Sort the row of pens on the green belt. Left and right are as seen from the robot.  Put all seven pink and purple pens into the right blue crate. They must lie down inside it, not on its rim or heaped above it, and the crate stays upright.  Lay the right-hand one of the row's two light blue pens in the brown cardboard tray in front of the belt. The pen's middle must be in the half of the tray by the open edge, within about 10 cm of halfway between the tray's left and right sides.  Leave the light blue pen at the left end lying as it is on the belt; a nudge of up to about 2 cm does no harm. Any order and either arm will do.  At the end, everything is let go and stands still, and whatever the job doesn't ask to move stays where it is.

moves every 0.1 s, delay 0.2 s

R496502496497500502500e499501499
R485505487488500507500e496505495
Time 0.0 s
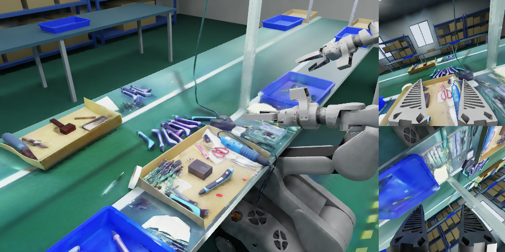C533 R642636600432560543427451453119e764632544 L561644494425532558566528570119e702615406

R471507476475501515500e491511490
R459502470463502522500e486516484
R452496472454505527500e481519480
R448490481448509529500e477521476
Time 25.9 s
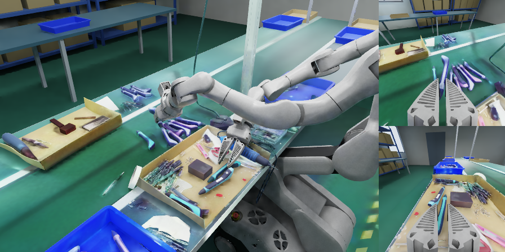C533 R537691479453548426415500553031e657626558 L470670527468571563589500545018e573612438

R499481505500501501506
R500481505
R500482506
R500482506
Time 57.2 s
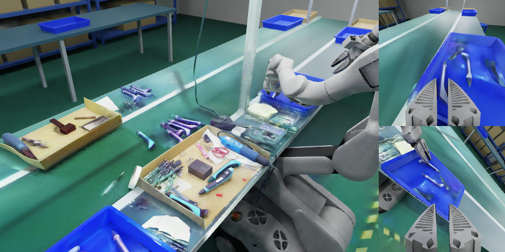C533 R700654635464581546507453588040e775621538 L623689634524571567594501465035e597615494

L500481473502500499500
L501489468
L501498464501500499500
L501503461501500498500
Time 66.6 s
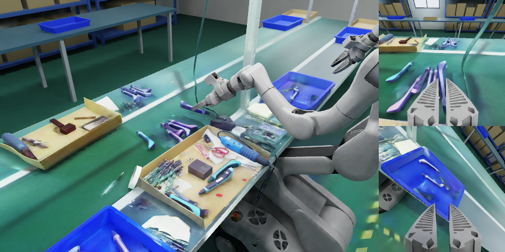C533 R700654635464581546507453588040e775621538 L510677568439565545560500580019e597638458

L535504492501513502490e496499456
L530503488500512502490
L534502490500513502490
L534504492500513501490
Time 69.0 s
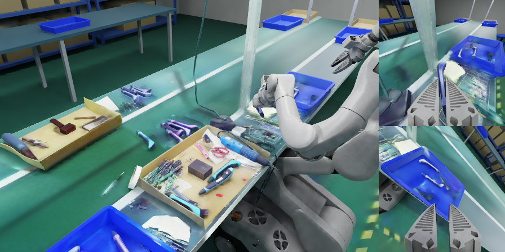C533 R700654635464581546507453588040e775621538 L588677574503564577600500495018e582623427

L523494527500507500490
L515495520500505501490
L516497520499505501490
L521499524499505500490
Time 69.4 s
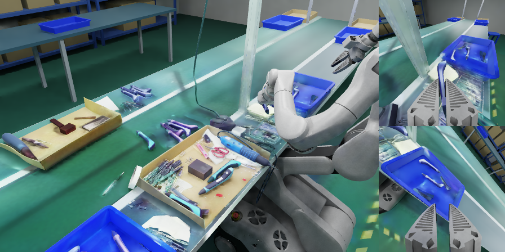C533 R700654635464581546507453588040e775621538 L598677582510565575599500486018e579622436

L525498529500506500490
L517498521500504500490e494492525
L515497522500503500490e494490526
L516496528500504501490
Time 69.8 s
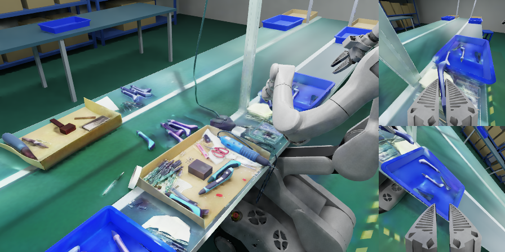C533 R700654635464581546507453588040e775621538 L607678590516567573598500479018e578621447

L522496532500505501490
L515495523500504500490
L516497522500503500490
L519499527500504501490
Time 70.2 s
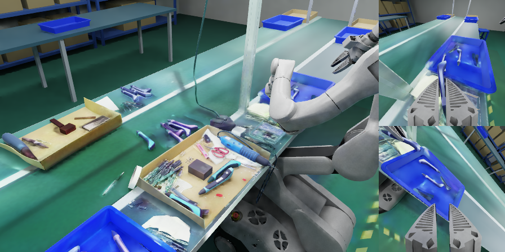C533 R700654635464581546507453588040e775621538 L614677599519567571596500474018e577618459

L525499531500505500490e504487537
L516496524500503500490
L514495524500503500490
L520498528500504500490
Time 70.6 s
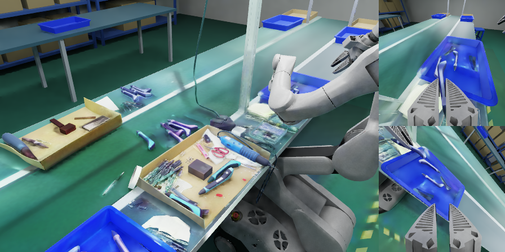C533 R700654635464581546507453588040e775621538 L621678608523568569595500468018e579615470

L523498532500505500490
L517496523501503500490
L517496523501503501490
L521500526500505501490
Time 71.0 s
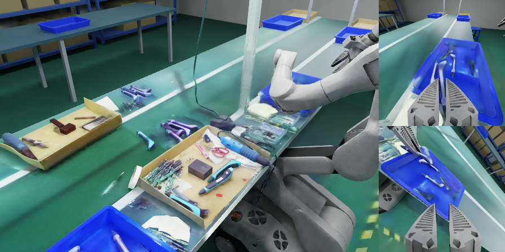C533 R700654635464581546507453588040e775621538 L629678618527569568593500463018e582610482

L525498531500506500490
L516496522500503500490
L518497521500504501490
L523501525500506501490
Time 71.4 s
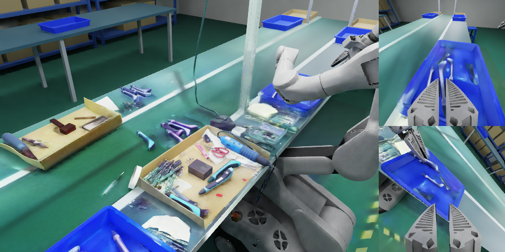C533 R700654635464581546507453588040e775621538 L636678627530569566591500458018e587605492

L519507522501505500490
L513514515
L506524506
L505529502
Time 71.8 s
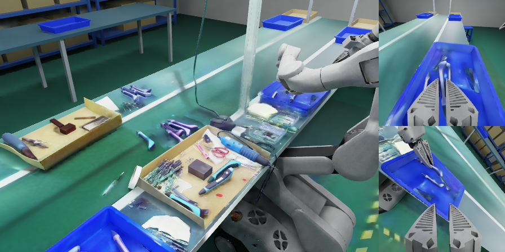C533 R700654635464581546507453588040e775621538 L643680635534569564588500453018e594601501

L503529500
L503525500
L503520500
L503518499
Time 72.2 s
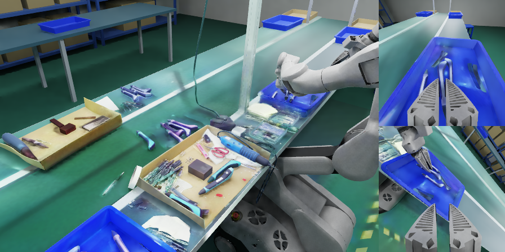C533 R700654635464581546507453588040e775621538 L643690636534569564588501453018e598603503

L503510499500501500515
L502505500500501500515
L501501500500501500514
L501501500
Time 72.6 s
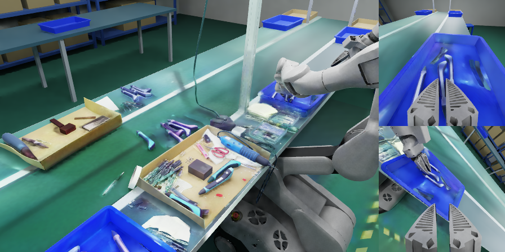C533 R700654635464581546507453588040e775621538 L644695636534569564588500453024e600605503

L501502500
L501502500
hold
L498492494
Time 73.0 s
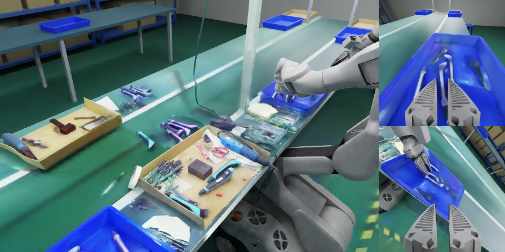C533 R700654635464581546507453588040e775621538 L644695636534569563588500452032e600605503

L494483488
L488478483500497500500
L486477481501494500500
L488479477501492500500
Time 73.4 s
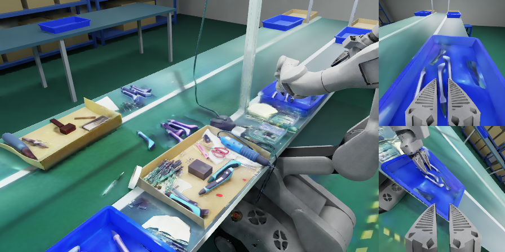C533 R700654635464581546507453588040e775621538 L643690634534569564588500452032e596606500

L488482474501490500500
L489490472501491499500
L490498470501492499500
L487503467501492499500
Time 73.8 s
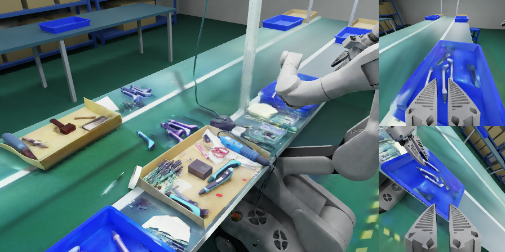C533 R700654635464581546507453588040e775621538 L638680626526567570593502463032e588612488

L486504464501491499500
L487506466501492499500
L489506466501492499500
L486505465501491499500
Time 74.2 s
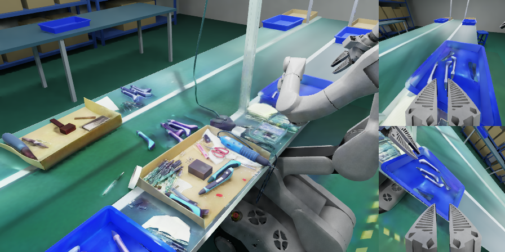C533 R700654635464581546507453588040e775621538 L632679614518564574597502475032e586622474

L487506463501492499500e500514461
L487506463501492499500e500511460
L483503464501490500500
L491503477500494499500
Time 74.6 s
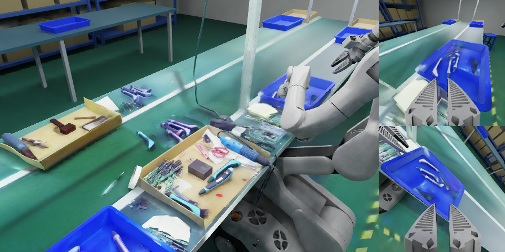C533 R700654635464581546507453588040e775621538 L626679601509562578599502487032e587630459

L497500481500496499500
L492491481502493499500
L491482473502490499500
L490476469502488499500e511509476
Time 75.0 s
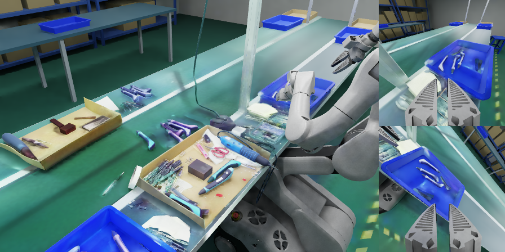C533 R700654635464581546507453588040e775621538 L621677592501560580600502497032e589633449

L493477472502490499500e510507480
L490478477502490499500
L497490486501495499500
L504499495
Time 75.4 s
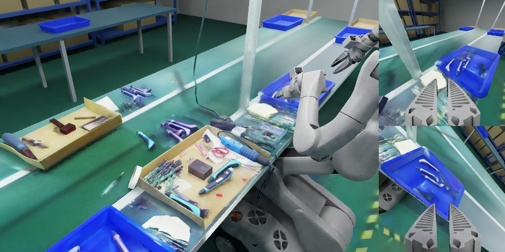C533 R700654635464581546507453588040e775621538 L615667582489558581599501513032e593637440

hold
hold
hold
hold
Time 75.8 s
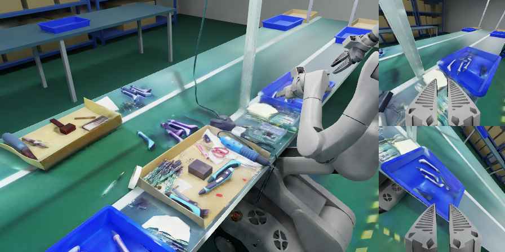C533 R700654635464581546507453588040e775621538 L615666579487557581599500515032e595638438

L491501502500498501500e500500502
L467504508499494501500e498499505
L434509514499488501500e495497508
L404511516499482502500e492495509
L383511512499479501500e490493511
L369509504500477501500e489491512
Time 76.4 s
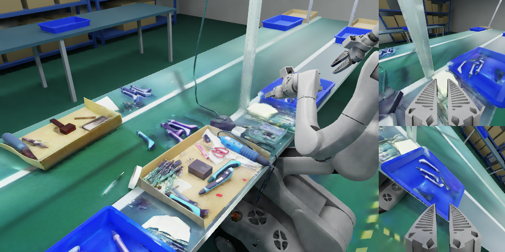C533 R700654635464581546507453588040e775621538 L596669583477558578596502527032e594638440

L365509493500475500500e489491512
L368510483501475499500e489491513
L381510475501478499500e490491512
L398511469500480498500e491491511
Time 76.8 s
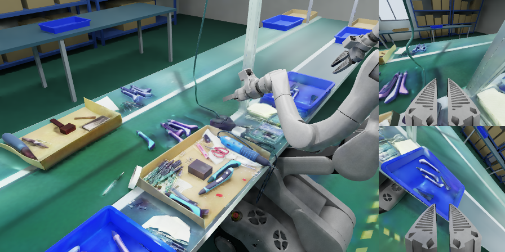C533 R700654635464581546507453588040e775621538 L542673582451558565581503558032e590634444

L419511470500483498500e492492510
L442508476501488498500e494494508
L467506485501493498500e497497504
L488503495e499498503
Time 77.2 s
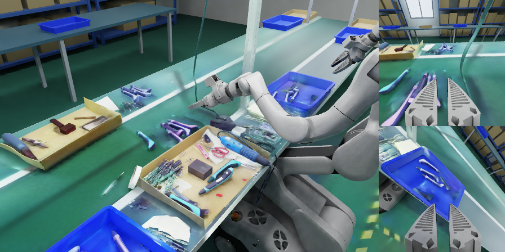C533 R700654635464581546507453588040e775621538 L503677569436558551563502578032e587631448

L498500501
hold
hold
hold
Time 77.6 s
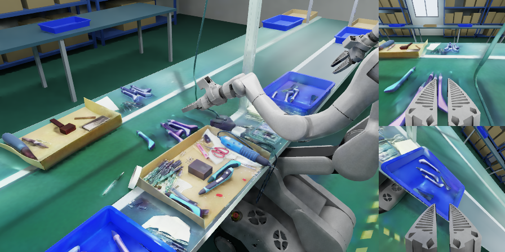C533 R700654635464581546507453588040e775621538 L498678567435559548560501580032e586631449

hold
L491507506
L483514512501500501500
L479516515
L478516516
L477515517501500501500
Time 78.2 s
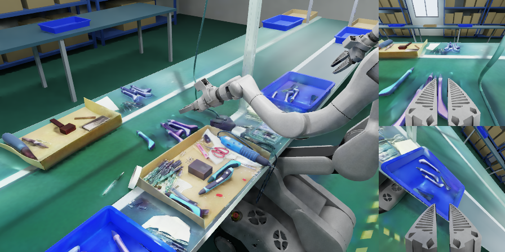C533 R700654635464581546507453588040e775621538 L493682570435558549560500580032e584629452

L477515517
L479514515501500502500
L481512515
L485511513
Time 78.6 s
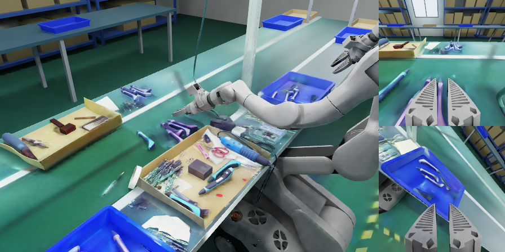C533 R700654635464581546507453588040e775621538 L484690576434557549560501580032e581623461

L487509511
L490508509
L493507508
L496506506
